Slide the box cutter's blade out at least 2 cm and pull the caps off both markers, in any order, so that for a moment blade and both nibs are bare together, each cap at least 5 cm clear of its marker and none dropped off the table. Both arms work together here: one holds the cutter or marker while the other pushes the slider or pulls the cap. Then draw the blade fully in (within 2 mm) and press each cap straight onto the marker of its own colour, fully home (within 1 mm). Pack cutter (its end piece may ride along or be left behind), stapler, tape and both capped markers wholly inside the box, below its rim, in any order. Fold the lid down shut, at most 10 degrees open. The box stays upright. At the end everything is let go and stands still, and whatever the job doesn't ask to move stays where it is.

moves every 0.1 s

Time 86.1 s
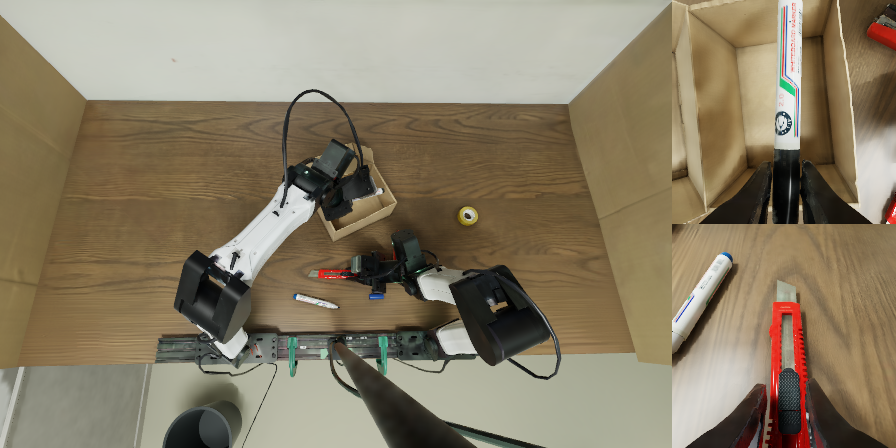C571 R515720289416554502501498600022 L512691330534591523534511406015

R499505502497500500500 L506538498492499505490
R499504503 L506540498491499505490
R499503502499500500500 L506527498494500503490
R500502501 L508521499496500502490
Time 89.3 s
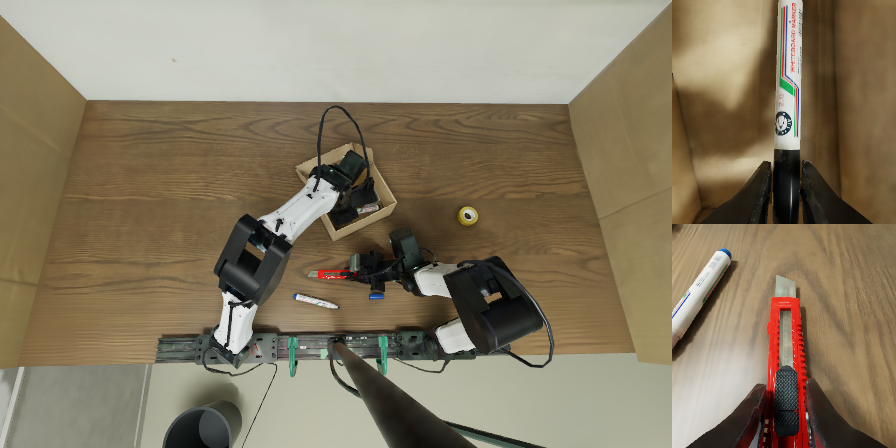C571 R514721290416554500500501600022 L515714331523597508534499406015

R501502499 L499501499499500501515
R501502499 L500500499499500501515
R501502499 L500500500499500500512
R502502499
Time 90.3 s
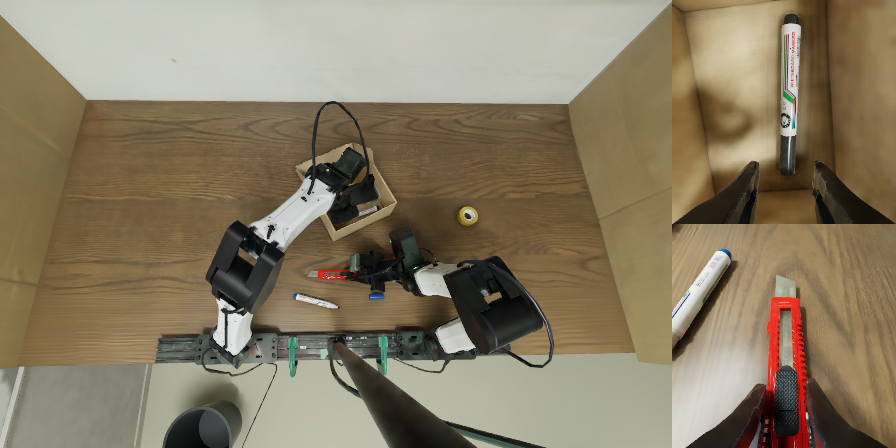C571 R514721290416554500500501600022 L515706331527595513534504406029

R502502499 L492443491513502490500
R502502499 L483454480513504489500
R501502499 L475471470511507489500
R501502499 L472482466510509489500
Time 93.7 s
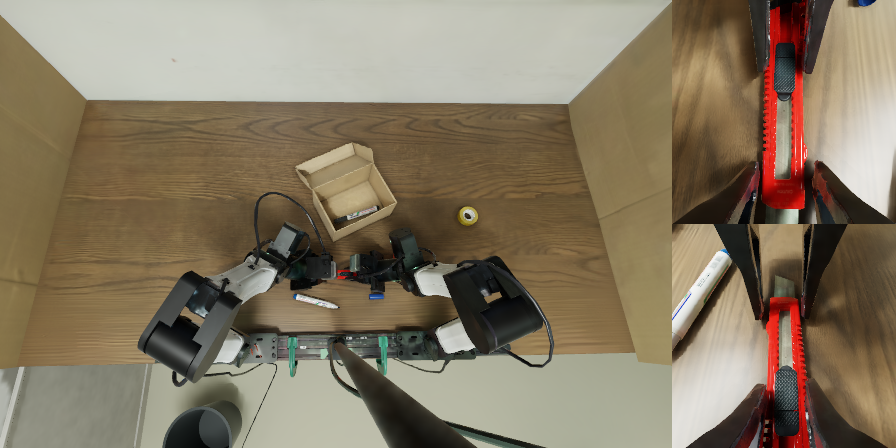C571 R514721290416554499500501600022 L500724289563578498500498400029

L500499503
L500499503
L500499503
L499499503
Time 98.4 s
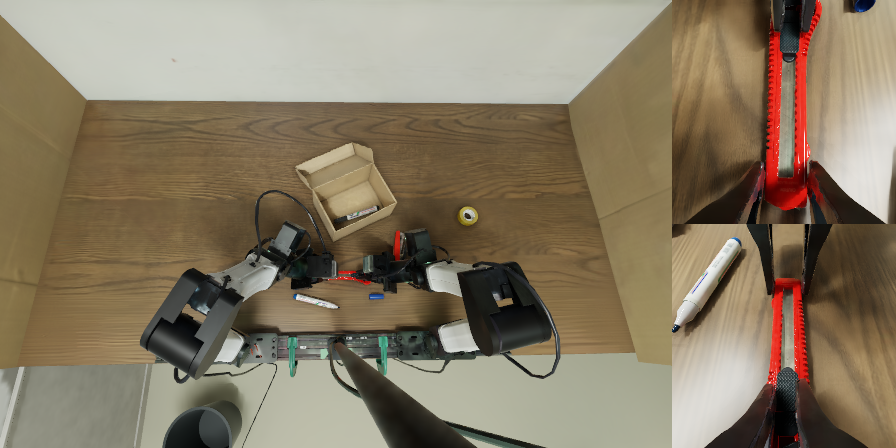C571 R522721289415553499499501600012 L501724289564577496498497400023

R500501502 L497501501
R500500502 L497501501
L497501501
L497501500
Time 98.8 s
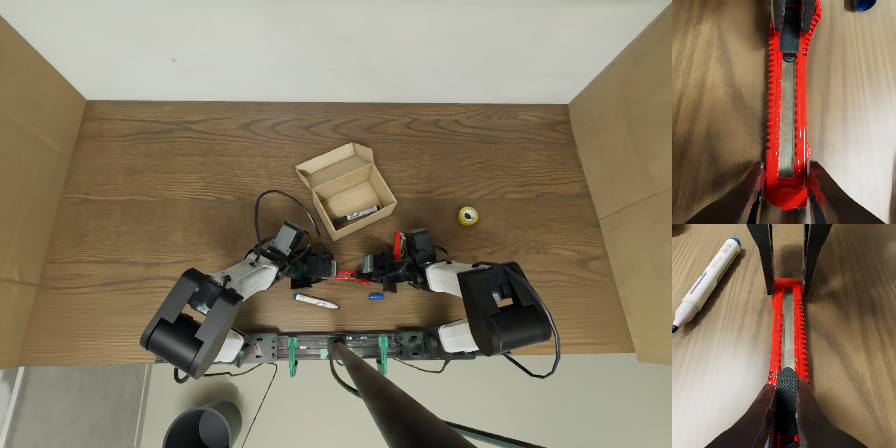C571 R522721289415553499499501600012 L500724289564577496498497400023

L498501500
L498501500
L498501499
L498501500
L498501499
L498501499
L498501499
L498501499
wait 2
R500500500501500500540 L499500500
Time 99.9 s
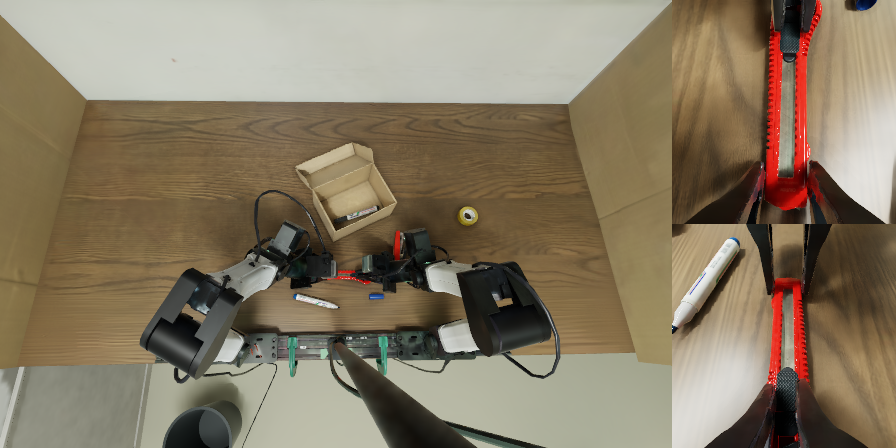C571 R522721289415553499500501600018 L500724289564577497498497400023

R500500500501500500540 L500499500
R500500498500499501540
R496495498499498504535 L502499498
R493483499504497508527 L503500496
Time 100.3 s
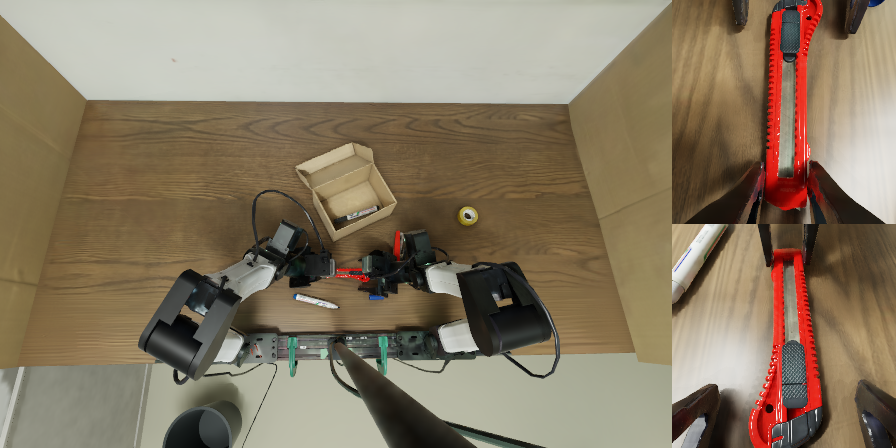C571 R524724290419559501502501600075 L499724290563577499499499400023

R493477499507497509510 L503500496
R497466501513497509500 L504500496
R499455505518498510500 L504500496
R510459514515501508500 L504500496
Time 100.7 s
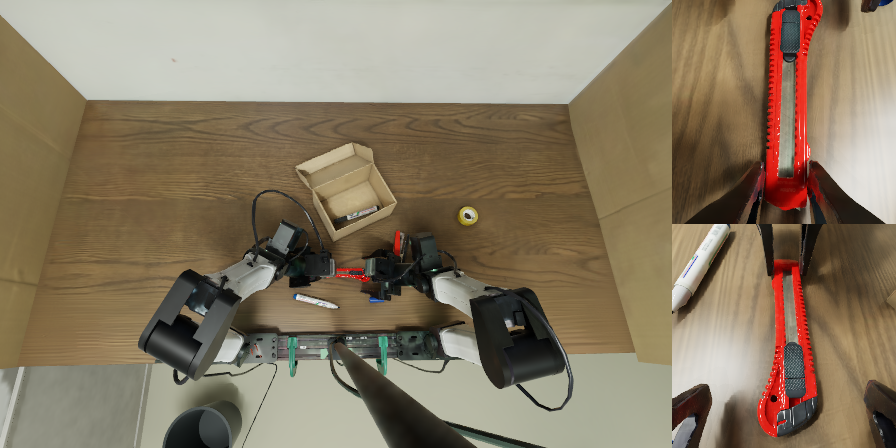C571 R526718290420559509506492600084 L499724291563577499500499400023

R521469519508503505500 L503500496
R523477522505503503500 L503500497
R523473532510503503500 L503495497501501498490
R526473534510504502500 L503489498504501497490
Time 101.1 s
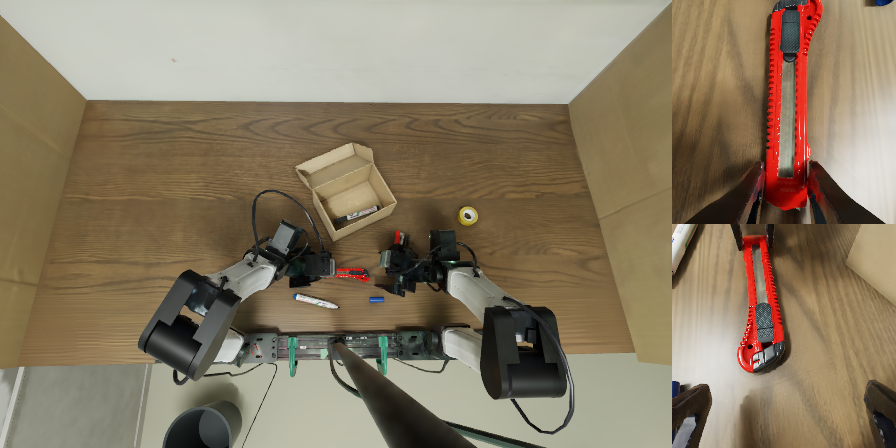C571 R537717294425564515516497599084 L499724291563578500500500400023

R525476531509504502500 L502486498505501496490
R526478532509504501500 L506477502504499496490
R528478533509505500500 L511467505503498495490
R527479533509505500500 L514462509503497494490
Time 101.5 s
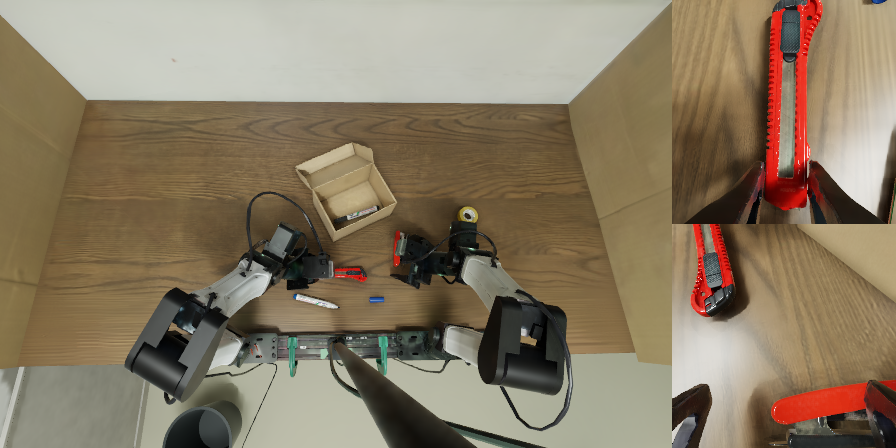C571 R547716299431569520525497597084 L497721290560580503502502400023

R528479534509505499500 L521455520503494494490
R530481533507506498500 L526451528501491495490
R530481533507507498500 L527451529499490496490
R531482533507507497500 L527451528500489496490
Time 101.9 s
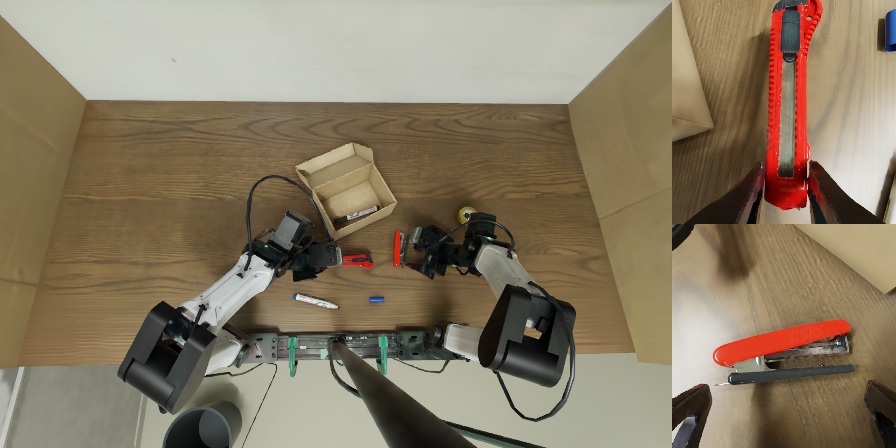C571 R561715307441576526535495593084 L501709296557582508512502401023

R532482533506508497500 L527451527502489496490
R530482532506508497500 L526453525503490496490
R531483533506508497500 L524454529504490497490
R533484533504509498500 L523455532505489498490
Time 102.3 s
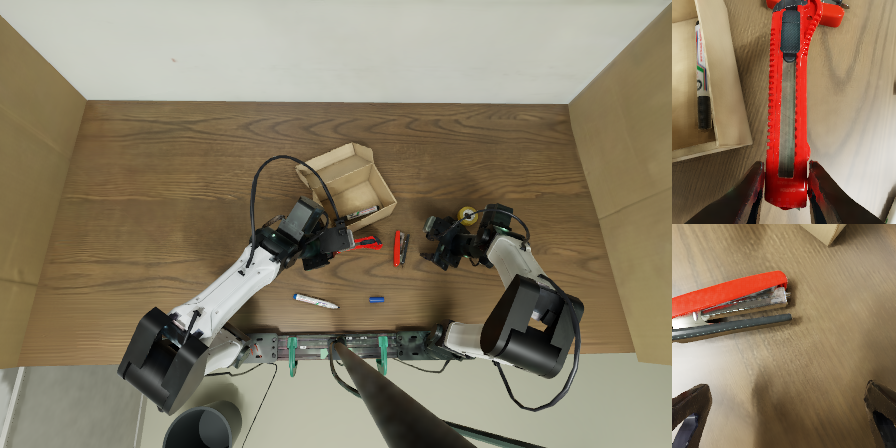C571 R573714313452583530544493590084 L506698303553583517523505403023

R532484533504509499500 L522459532505489498490
R532484533504510499500 L517467536502488501490
R533484534504510499500 L512473540500488503490
R531485533504509499500 L511477543501488502490
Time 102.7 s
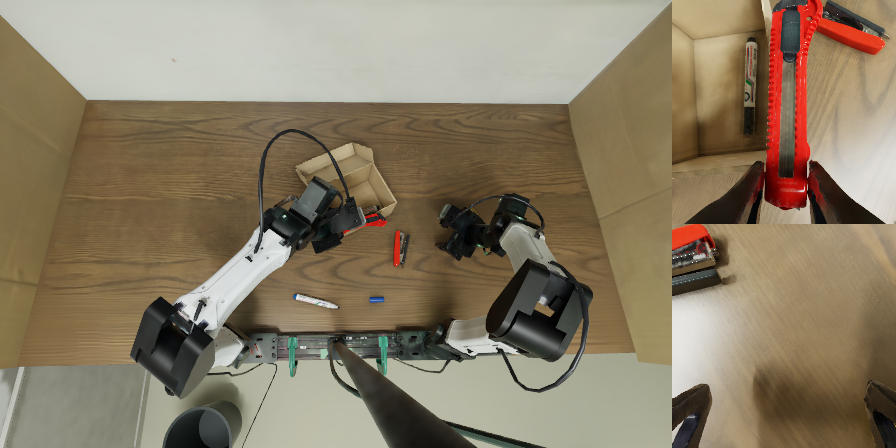C571 R585714320463587532553492584084 L509690314545586524534509406023

R532486533503509499500 L509479545501488502490
R531486533503509500500 L506481545500488503490
R531486533504509500500 L504483546500489503490
R520486527505506502500 L503486536501492500490
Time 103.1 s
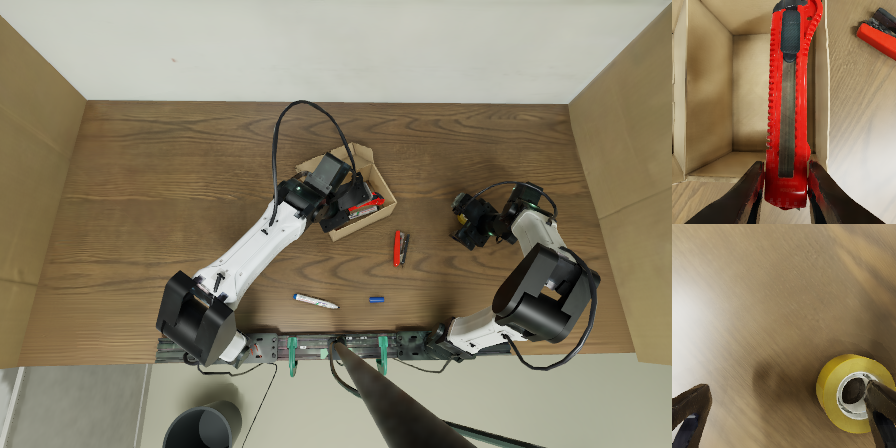C571 R596715326472591531561492579084 L509687325534590527544511411023

R515486524505505503500 L504489523501495497490
R513486523506504504500 L505490513501498496490
R514486525506504503500 L507490510501499495490
R511486523507503504500 L508491509501499495490
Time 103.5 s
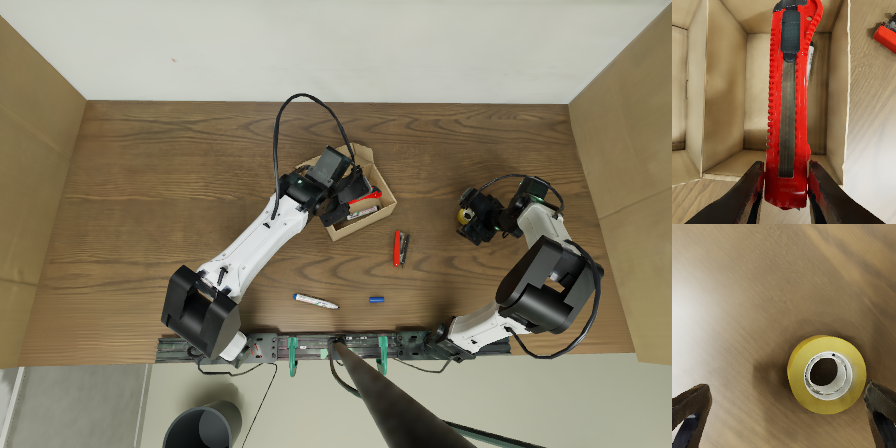C571 R602715329476592530565492576084 L508687327532590529546512412023

R508486522507502504500 L508491509501500495490
R506486521507502504500 L508491509501500495490
R506486521507502504500 L507493506500500495490
R505486521507501505500 L505496503500501496490
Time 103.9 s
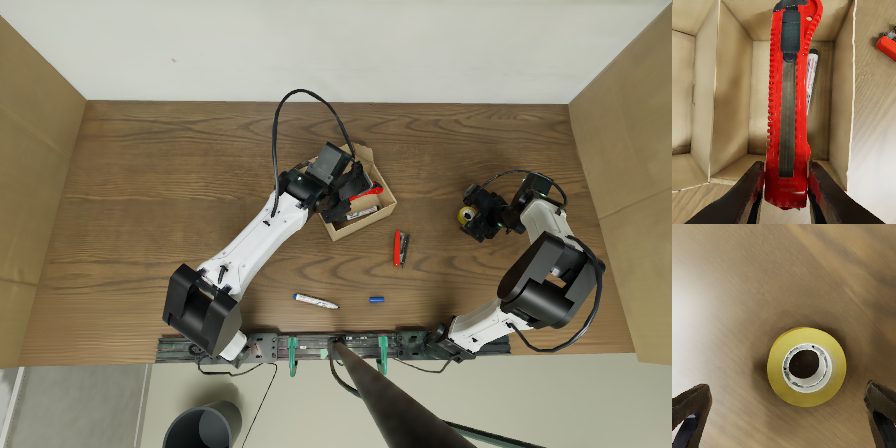C571 R605715331479593529567492574084 L509685329533589530547512413023

R505486520507501505500 L505498501500501497490
R504486520508501505500 L504498501
R501485519509500505500 L502499500
R499486517509500505500
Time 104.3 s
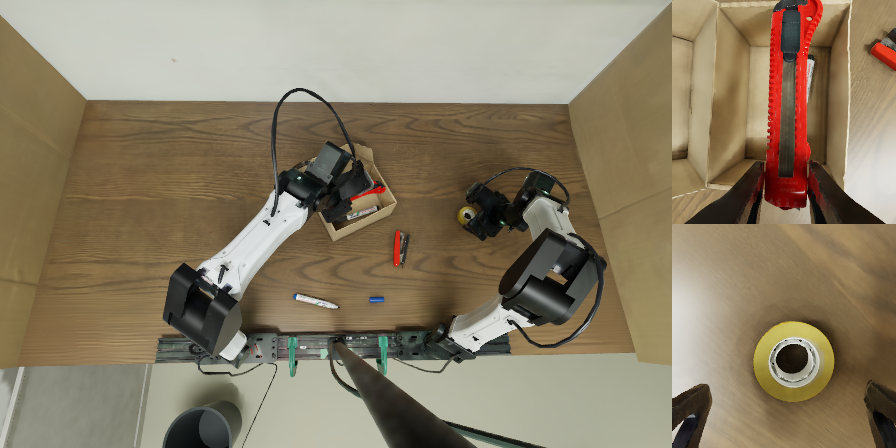C571 R607715331480594529568492573084 L510685329535589529547510412023

R498486517509499505500
R497486517508499506500
R497486516508499506500
R497485517509499506500
R495487514508499506500
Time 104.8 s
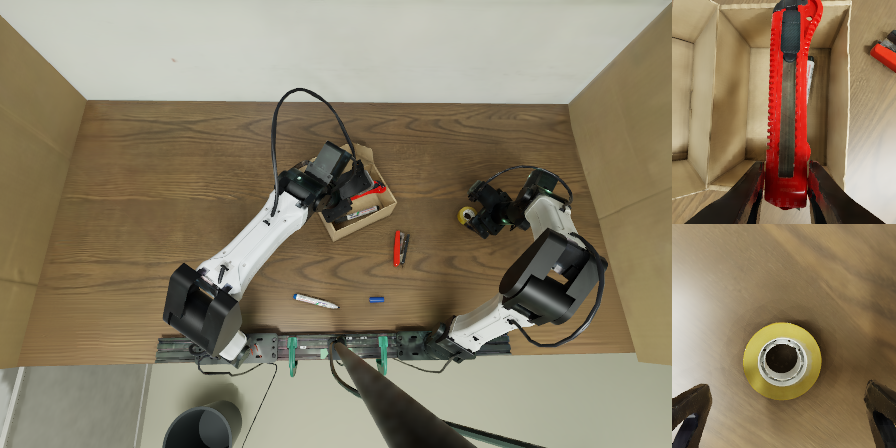C571 R608714333480593531569491572084 L510685329536589530547510412023

R492490511506499506500
R493493508505499505500
R494495505503499504500
R496497503502499502500
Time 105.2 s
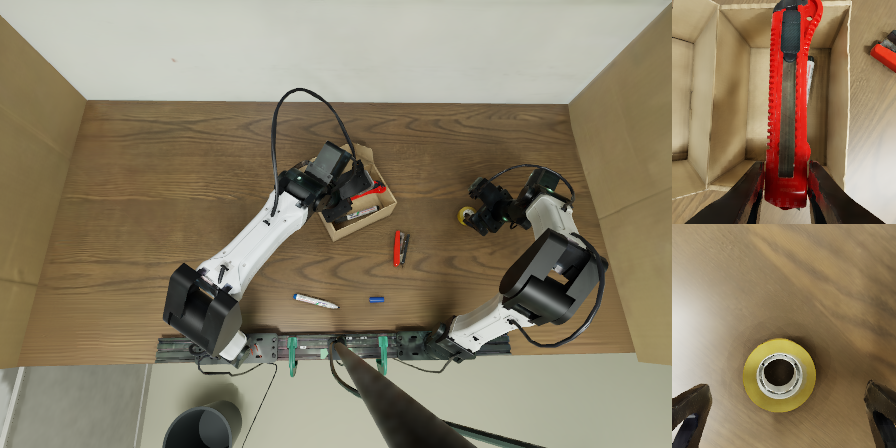C571 R606712335476591534569491572084 L510685329536589530547510412023

R498498502
hold
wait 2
R499508501498500500500 L501503501499500501490
R497516502496500502500 L502506501498499501490
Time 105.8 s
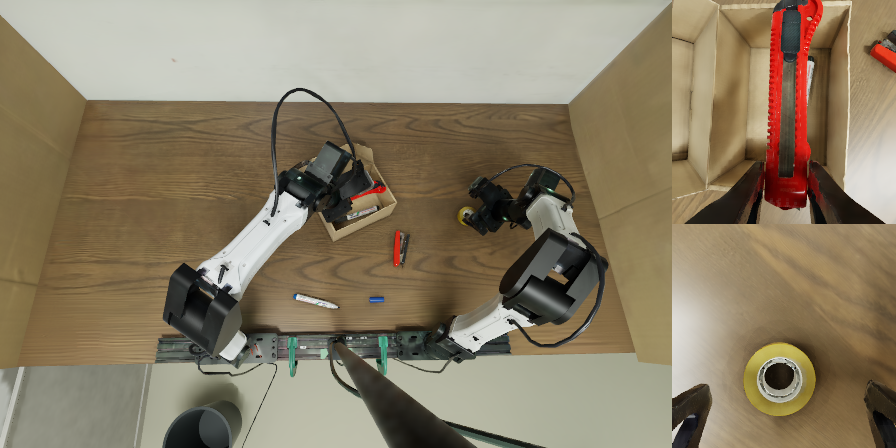C571 R606712335475590535569491572084 L510685329536589530547511412023

R497522502495500503500 L502519502495499503490
R498525501494500503500 L503530502492499505490
R499524501495500502500 L503539501491499507490
R500522502495500502500 L502540500491499507490
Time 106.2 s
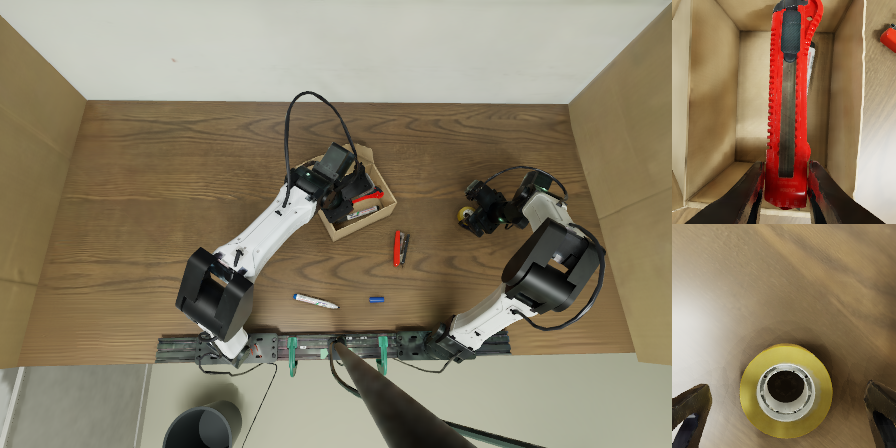C571 R606720335471591529569499572084 L511694330531592523547506412023

R500516502497500501500 L502527499493500505490
R500509502 L503523500495500504490
R499504501 L505519501496500503490
R500503501 L505520501495500504490
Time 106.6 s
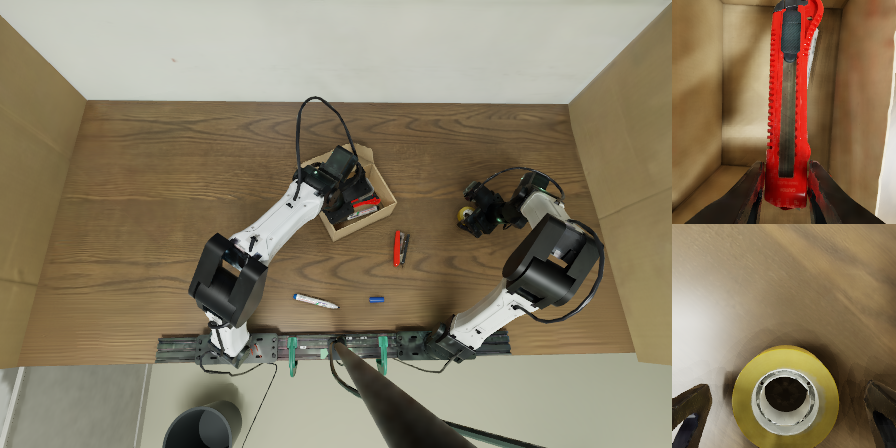C571 R606722335470591527570501572084 L511701330528594518547503412023

R499503501 L505518501496500503490
R499503500 L504515500497500503490
R499503500 L503513498497500503490
R499503500 L503512498497500503490
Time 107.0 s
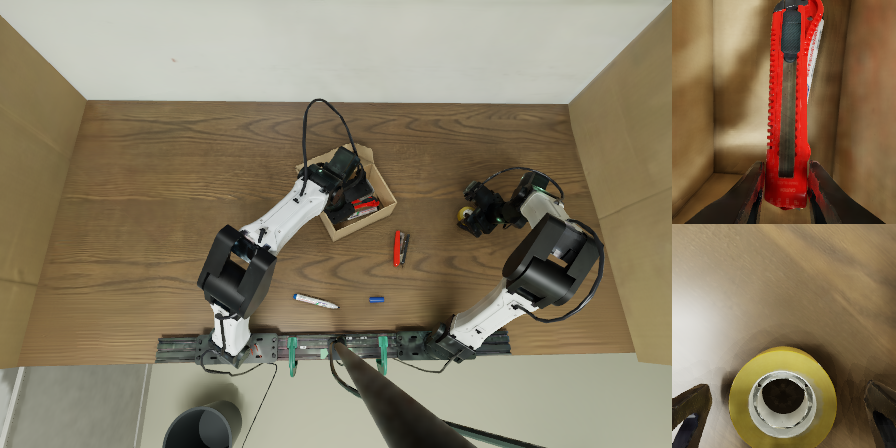C571 R606722335470591528570501572084 L511707331525596514548500412023

R499502499 L503512498497501503490
L503511498497501503490
L503511497497501503490
L503511496497501503490
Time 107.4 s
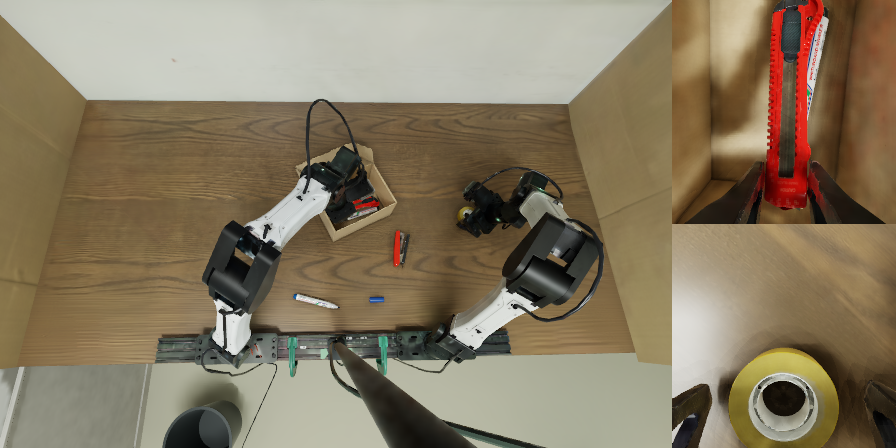C571 R606723335470592527569501572084 L512708332525596513548500412023

L502510495497501503490
L501509494497501503490
L500509493497501503490
L500509493497501503490
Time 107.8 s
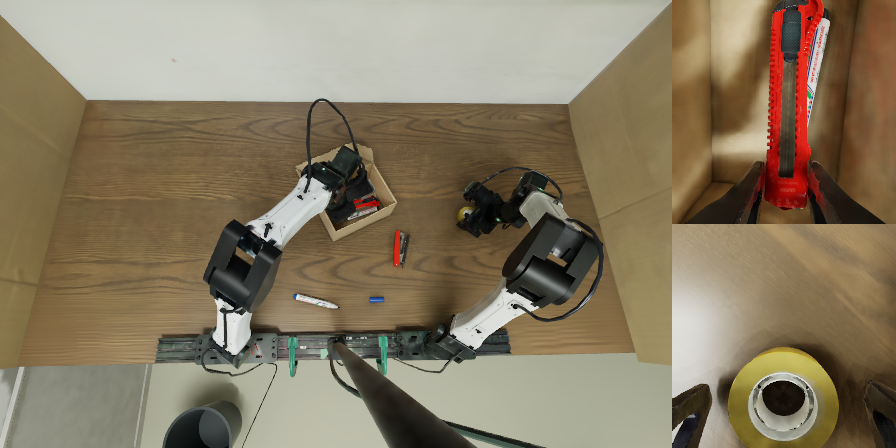C571 R606723335471592527569501572084 L512709332525596513548500412023

L500509493497501503490
L500509493498501503490
L500508494498501502490
L498508495498501502490
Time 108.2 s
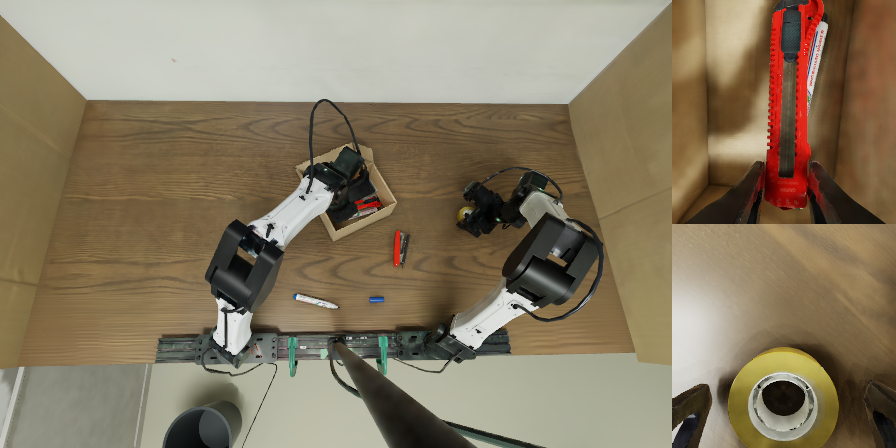C571 R606723335471592527569501572084 L513709332525596513548500412023

L497507496
L497507497
L498507497
L498506497
L498506497
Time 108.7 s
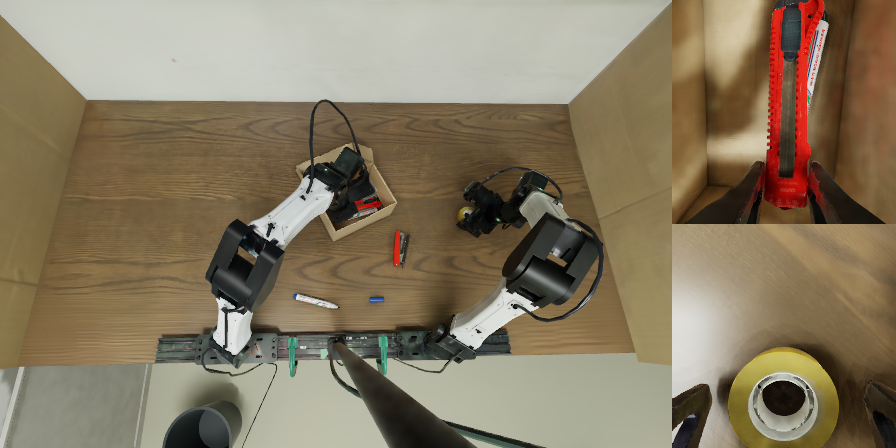C571 R606723335471592527569501572084 L513709332524596513548499412023

L498505497
L498504497
L498504497
L498504497
L498503497
L498503497
L498503497
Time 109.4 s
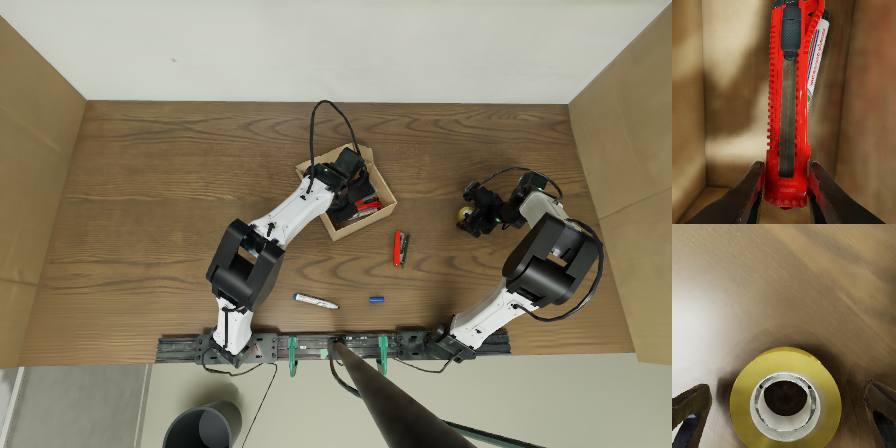C571 R605723335470592527569501572084 L513710332524596512548499412023

L498503497
L498502498
L499501499
hold
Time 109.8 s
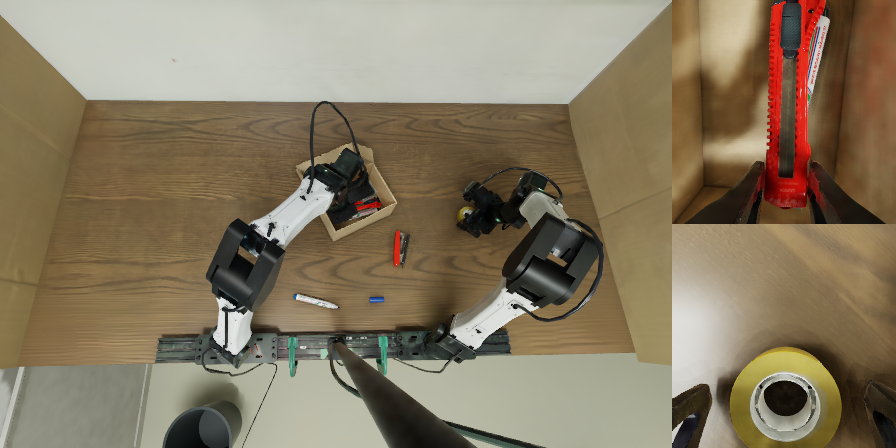C571 R605723335470592527569501572084 L513710332524596512548499412023

hold
R500499500500499500460 L500500500500500501515
R501499500500499500460 L500500500500500501515
R501499500500499500460 L501499501500499500513
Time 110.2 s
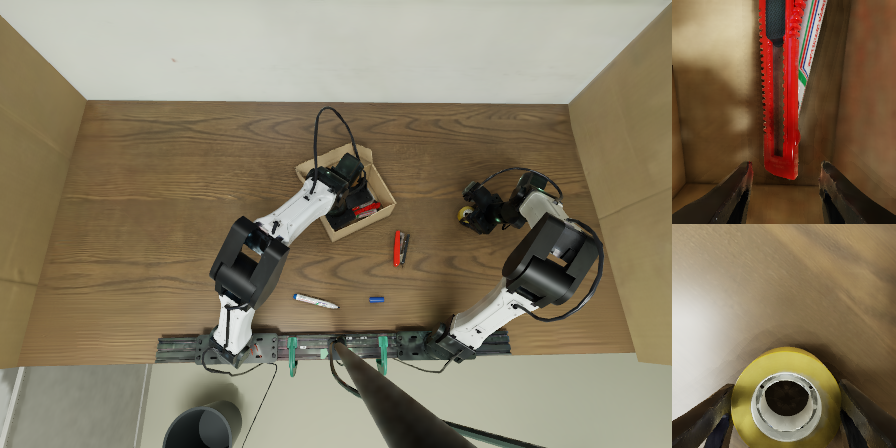C571 R605723335470592527569501572054 L511715328519598506546497411036

R501499500500500500460 L506486511505498496500
R501499500500500500460 L506474513507498494500
R501499500500500500460 L506467512508498493500
R501492501502500499490 L506453511511498491500
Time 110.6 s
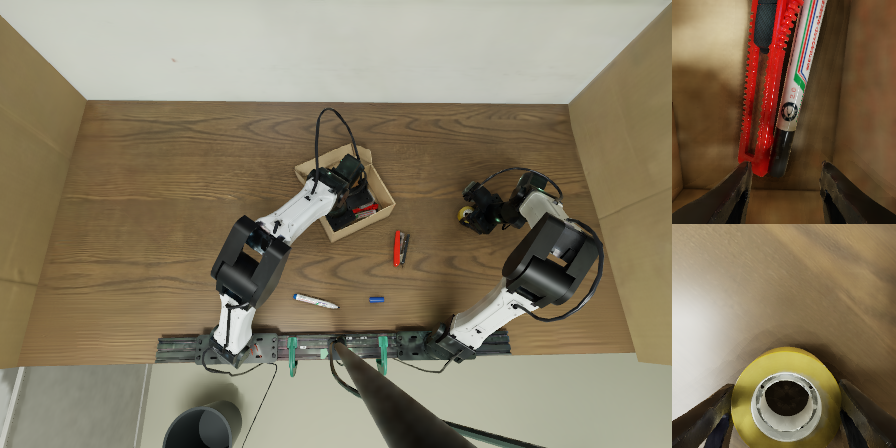C571 R605723335470592527569501572054 L511714328519598506546497411037

R501485501504500498490 L507439510514498489500
R501485501503500498490 L506445509513499490500
R489475499505498497490 L506445504513499489500
R478468498507497497490 L506446497513500489500
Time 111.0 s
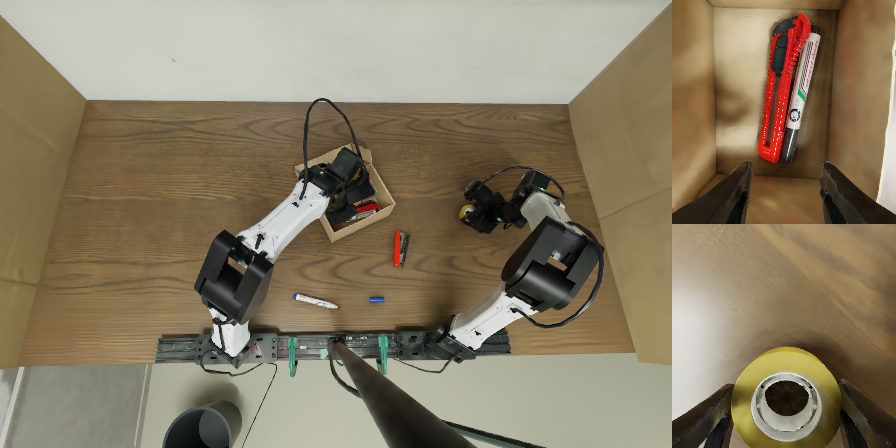C571 R604719335472591529568498573054 L512702329526595517546503411037

R465468497507496499490 L509456483511502488500
R460473497505496501490 L514465472510504487500
R460482496503497502490 L517478463507505487500
R460483495501498504490 L515487458504507488500
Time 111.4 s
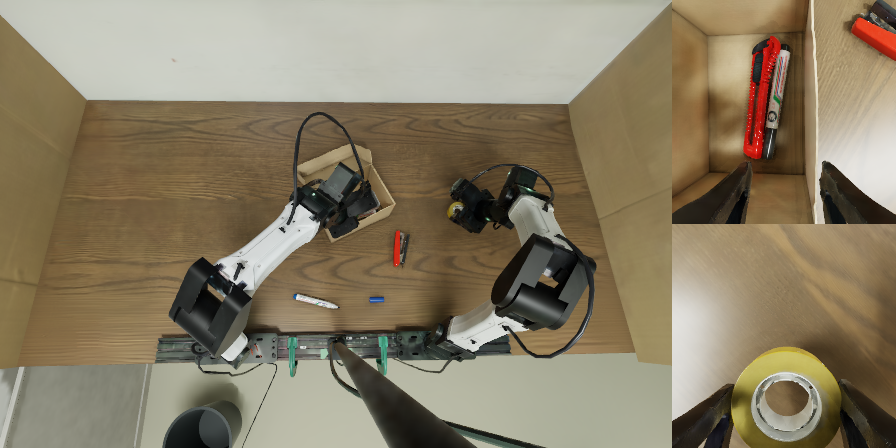C571 R592711334471590531563493578054 L515697321535591524541508409037

R460479496500499505490 L511489458503507488500
R462477496500499505490 L510488460504508488500
R463473495498501507490 L503491462505510489500
R465471494496503508490 L496496464505512491500
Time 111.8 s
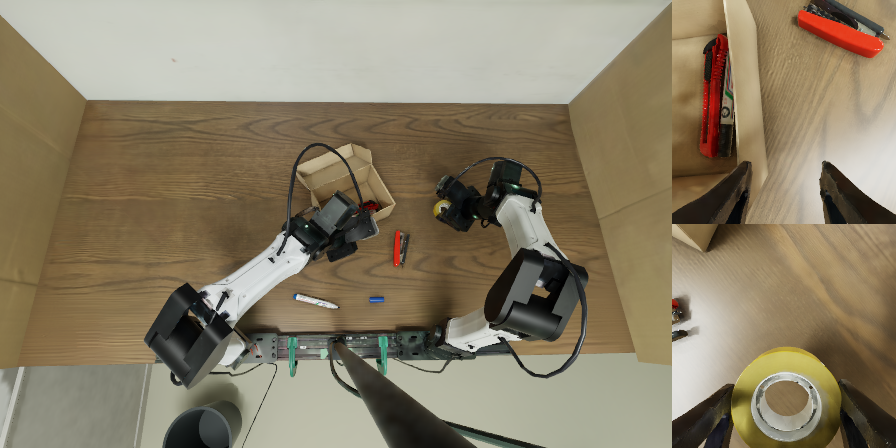C571 R581706333467590529560496580054 L516699309543587523534508406037

R468468498495504508490 L491500466505514493500
R467465508499506508490 L487502471507516495500
R465466513502508507490 L483504474508518496500
R463469511501510508490 L481504477509518496500
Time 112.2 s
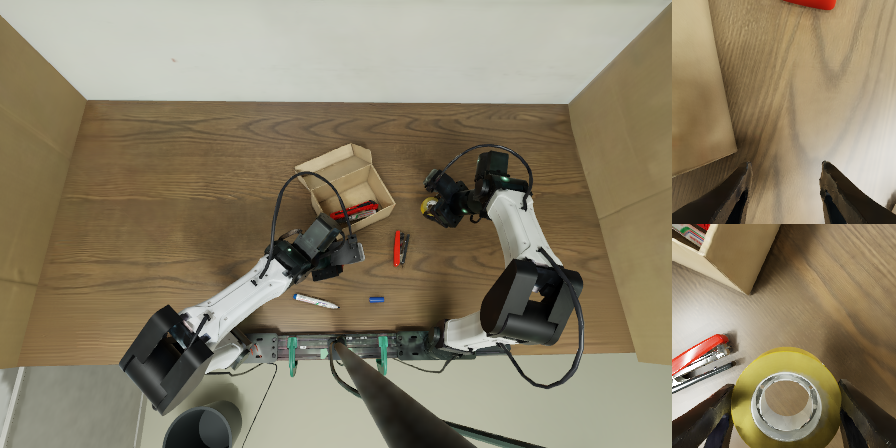C571 R570699332463589524561504579054 L509705297546587519521511403037

R461473512502512507490 L480504478509518495500
R460477514503514507490 L478503480510518495500
R461480515504515506490 L479503481510518494500
R463486513504516505490 L480501479511518492500
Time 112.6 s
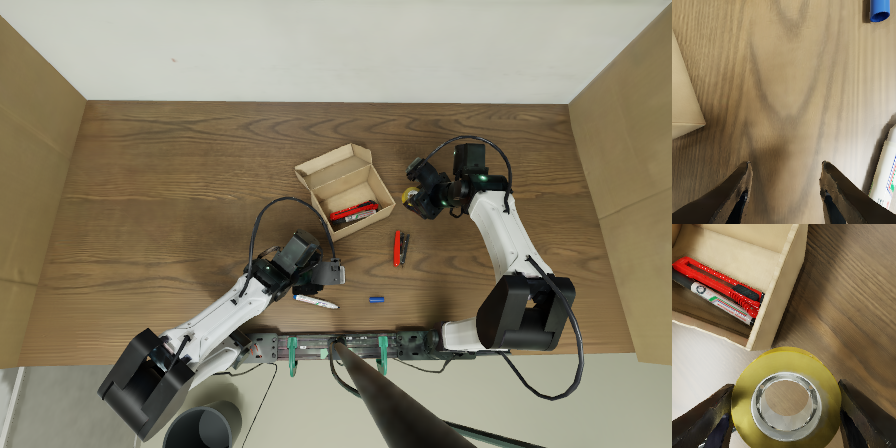C571 R554692337459585532568504574054 L498711288549585516502517402037

R464492512503517504490 L481499477511519491500
R466496510502517503490 L483497477511518490500
R467497510502518503490 L485496476511518489500
R469497511503519502490 L485497474510518489500
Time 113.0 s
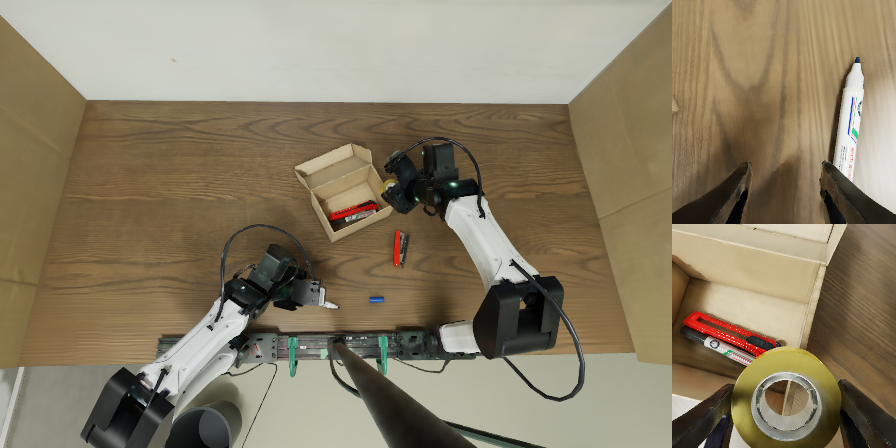C571 R540691341461582541575502566054 L490714279556581515489526404037

R472496511504518501490 L487496474509518489500
R484497508502515501490 L494493483508515490500
R489500508501514500490 L502490492507511491500
R491501509502513500490 L506490498505507493500
